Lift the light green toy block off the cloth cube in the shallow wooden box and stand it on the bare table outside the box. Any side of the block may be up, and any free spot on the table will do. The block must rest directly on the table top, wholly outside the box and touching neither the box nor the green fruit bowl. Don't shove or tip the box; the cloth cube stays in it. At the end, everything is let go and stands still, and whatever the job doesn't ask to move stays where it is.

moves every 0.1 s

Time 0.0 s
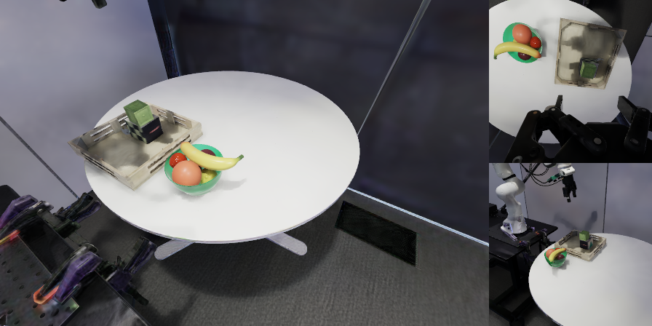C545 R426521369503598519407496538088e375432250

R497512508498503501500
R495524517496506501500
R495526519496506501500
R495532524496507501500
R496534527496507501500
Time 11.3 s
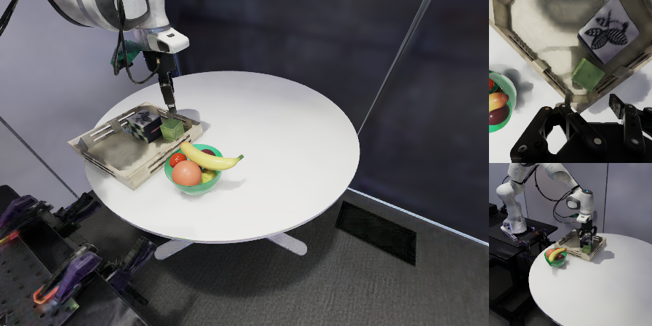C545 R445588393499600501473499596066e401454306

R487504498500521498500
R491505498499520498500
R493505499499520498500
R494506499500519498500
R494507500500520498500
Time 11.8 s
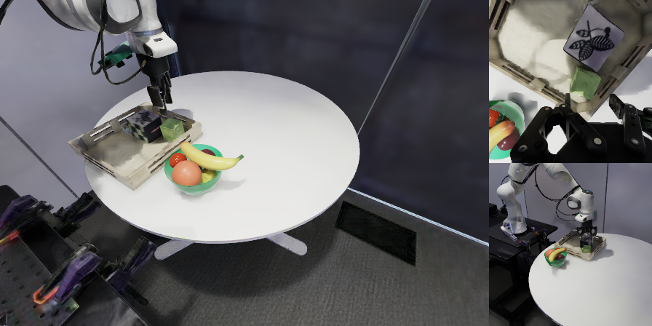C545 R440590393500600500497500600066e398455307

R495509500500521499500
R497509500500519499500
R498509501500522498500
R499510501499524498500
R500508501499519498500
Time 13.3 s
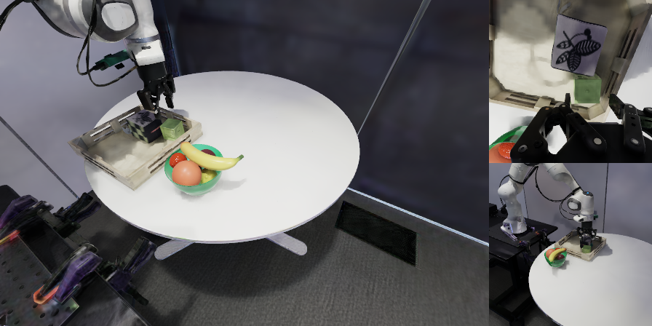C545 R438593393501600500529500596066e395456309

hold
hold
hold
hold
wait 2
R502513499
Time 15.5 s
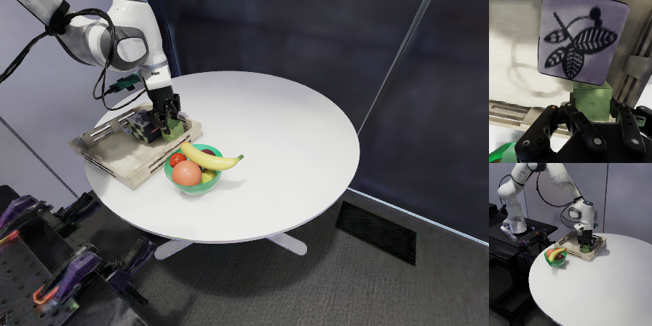C545 R440609393502600499531501595049e396465317

R498501501501498501460
R498501500501498501460
R499501500501498501460
R499501500501498501460
hold
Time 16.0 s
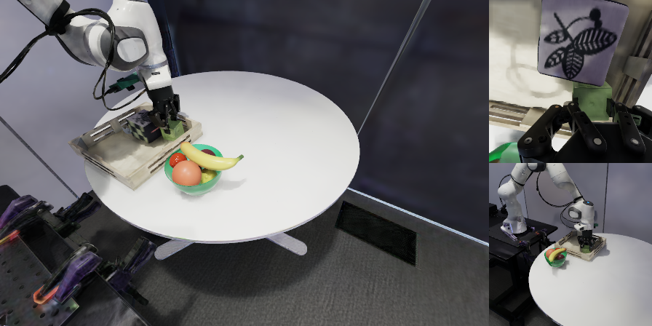C545 R440609393502600499530500595045e397465317

hold
hold
hold
hold
hold
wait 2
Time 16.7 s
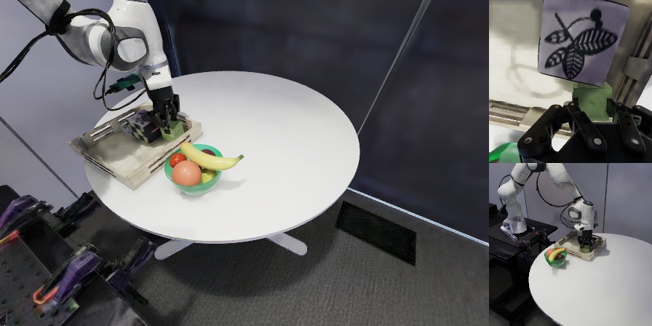C545 R440609393501600499529500596045e397464316

hold
R499484500
R499468500
R507449499
R514433496
R527438490
R536449485
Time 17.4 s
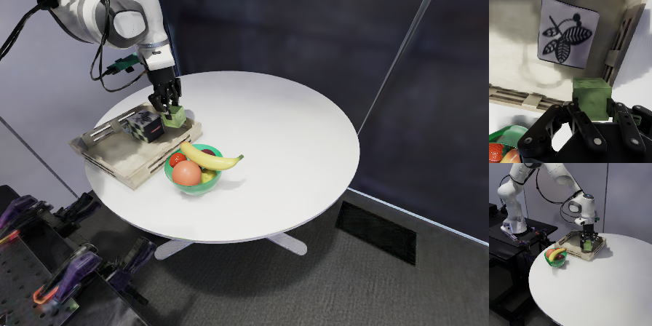C545 R445594396501600503529497596045e397459312

R542464483
R545479483497500500490
R546489486496499500490
R546493488496499500490
R547501491497499500490
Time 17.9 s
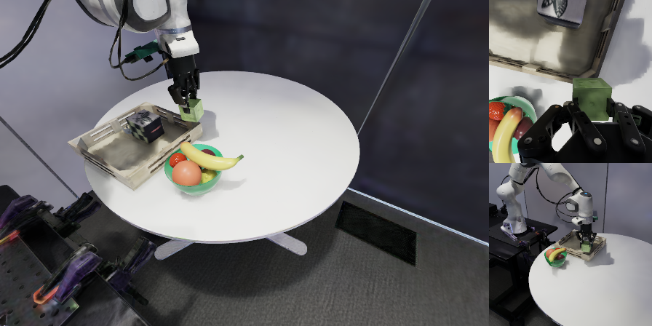C545 R460587392501600503529497596045e402457308

R547507493497500500490
R547512494497500501490
R544520496497500501490
R541525498497500501490
R537528499
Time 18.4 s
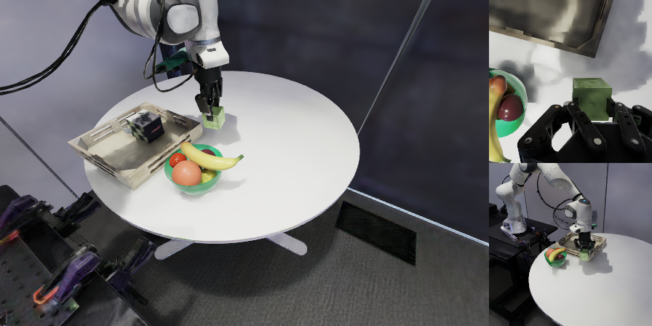C545 R479593389502600502529497596045e411465311

R525522501
R517521502
R511520503
R508519503
R508517503
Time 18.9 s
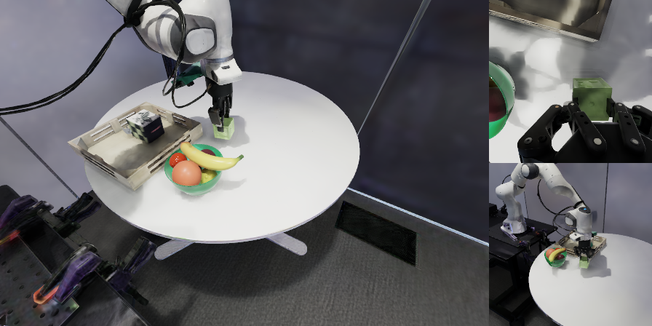C545 R486603388502600501529499596045e415473314

R507514503
R506509503
R504507504
R503506504
R502507504
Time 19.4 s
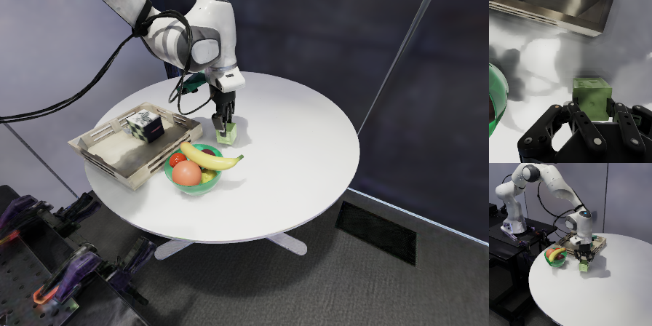C545 R487607388501600500529500596045e417477316

R501508503
R501508503
R501505504
R502502504
R502499504
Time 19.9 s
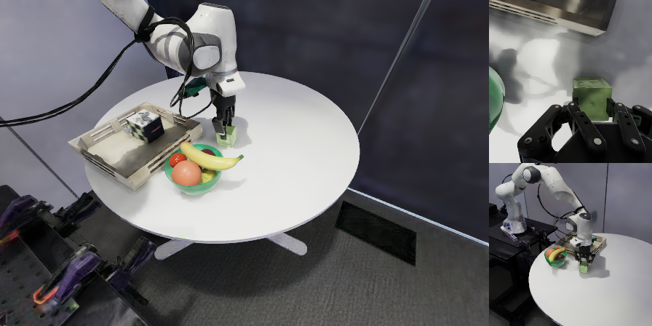C545 R487610388501600500529500596045e418479316

R502498504
R501499503
R501499503
R500499503
hold
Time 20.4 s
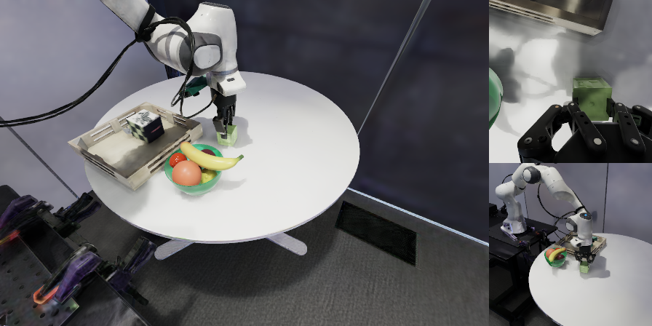C545 R488609389501600500529500596045e418479316

hold
hold
hold
hold
hold
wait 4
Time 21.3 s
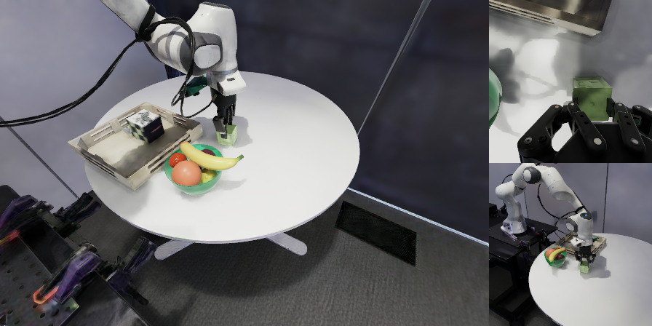C545 R488610389501600500529500596045e418479317

R500499499500500500540
R500499499500500500540
R500499499500500500540
R500499499500500500535
R500499499500500500526
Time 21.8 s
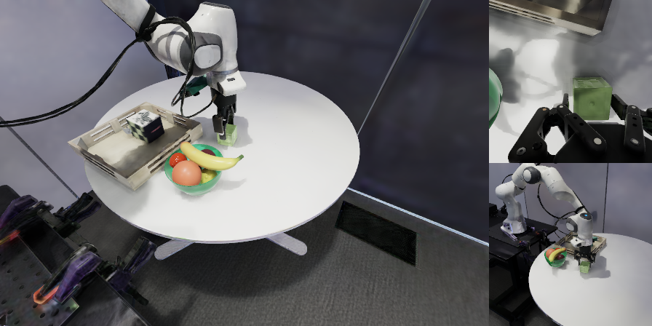C545 R488610389501600500529500596076e418479316

R500499500500500500516
R500499500500500500507
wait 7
R499487499
R499475499
R499453499
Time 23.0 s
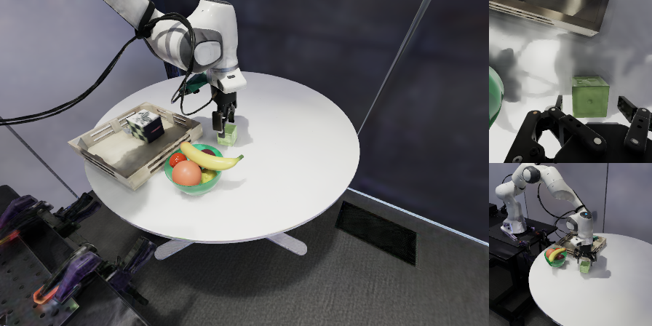C545 R488606389501600500529500596088e417478316

R499436498
R498432495
R497436493
R496459490
R496481488497499498500
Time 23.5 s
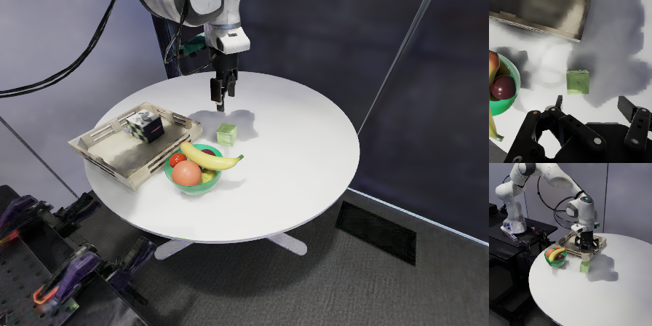C545 R488584392499600503530498595088e415468311

R497498488497499498500
R498505488497499497500
R499506490497499497500
R500504491497499497500
R501501494498499497500
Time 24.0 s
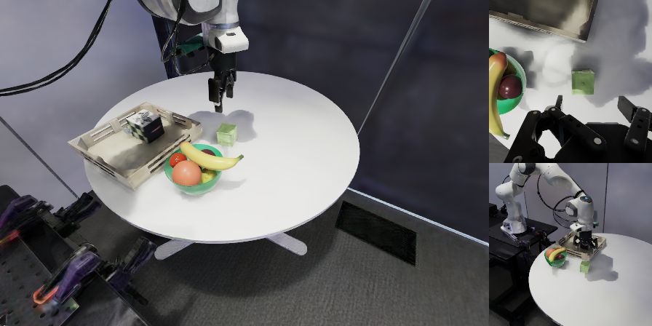C545 R487585389499600500529500596088e414466310

R501499497
R501498499
R501498500
hold
hold
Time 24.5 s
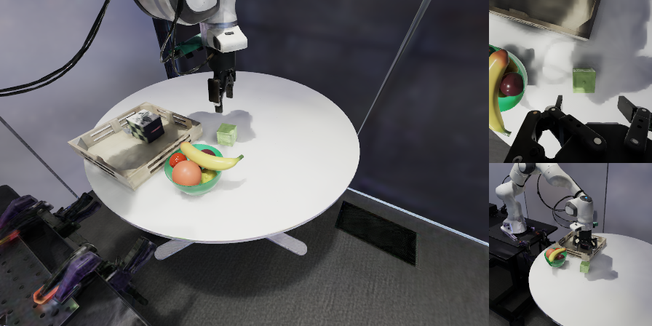C545 R487584389501600500528500596088e413466310

hold
hold
hold
hold
hold
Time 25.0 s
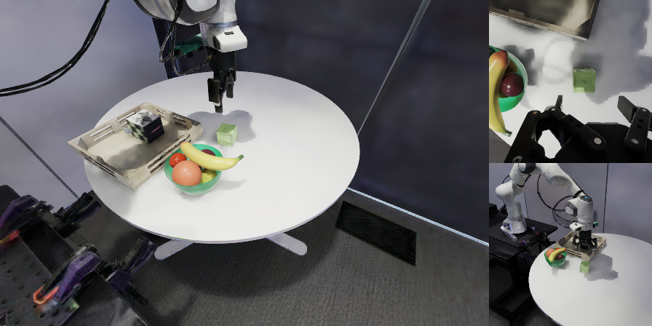C545 R488584388501600500529500596088e413466310

hold
hold
hold
hold
hold
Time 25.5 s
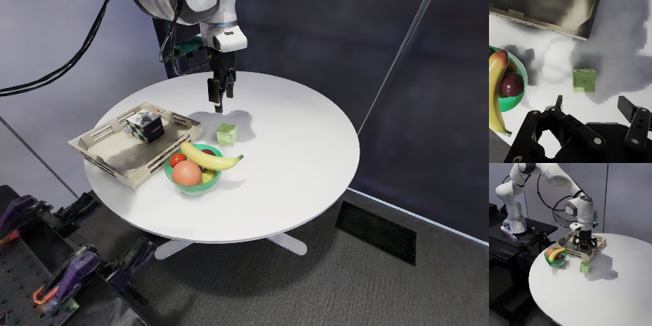C545 R488584388501600500529500596088e413466310

hold
hold
hold
hold
hold
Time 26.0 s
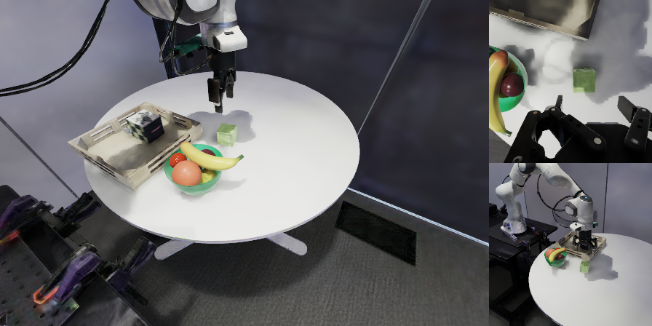C545 R488584388501600500529500596088e413466310

done
